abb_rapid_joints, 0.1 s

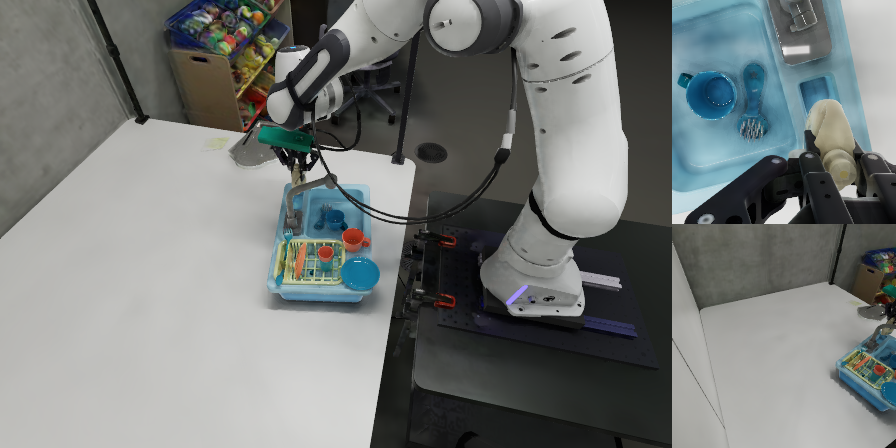R joints -15 33 -7 -110 15 139 64, 581 -203 193, 1 12 -99, 100 -10 0, 23. Camera 300 543 908, 14 -63 -76, -98 -22 0
MoveAbsJ [-14.6,32.8,-6.7,-110.1,15.5,139.1,63.7], vmax, fine, tool0;
g_MoveTo 22.7;

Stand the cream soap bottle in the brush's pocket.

MoveAbsJ [-16.6,36.5,-4.6,-105.3,13.6,136.4,54.5], vmax, fine, tool0;
g_MoveTo 0.0;
